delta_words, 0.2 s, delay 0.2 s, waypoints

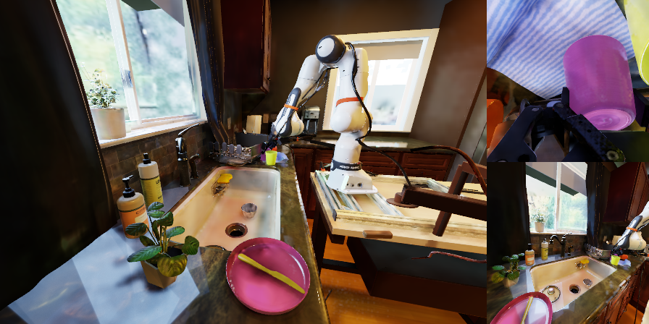R 158 317 1200, -34 87 35, -73 -1 -69, 64. Camera 377, 0 31 95, 100 0 0

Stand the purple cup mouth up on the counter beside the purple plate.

R right 18 up 97 away 6 tipnear 5 cw 2 tipright 5 close 40
